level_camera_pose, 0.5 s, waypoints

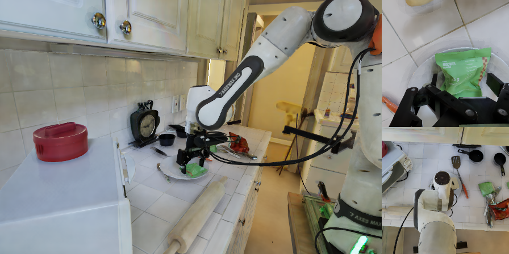R 34 423 744, -1 100 -1, -79 -1 -61, 87. Camera 448, 2 30 95, 100 -6 0
R508606436499600499421499439087

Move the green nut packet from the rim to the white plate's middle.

R509606436500600500421500438087
